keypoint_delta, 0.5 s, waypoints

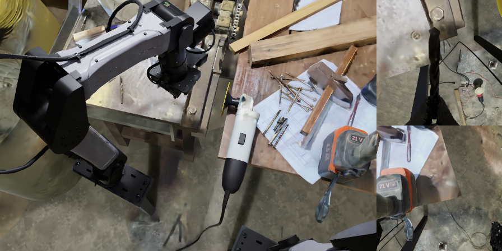R 480 499 139, 19 90 40, 89 2 -46, 94. L -28 673 359, 3 100 -4, 83 -5 -55, 7. Camera 801, 0 93 37, 100 0 0

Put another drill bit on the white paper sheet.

R500500500 L675512446511496495522499488
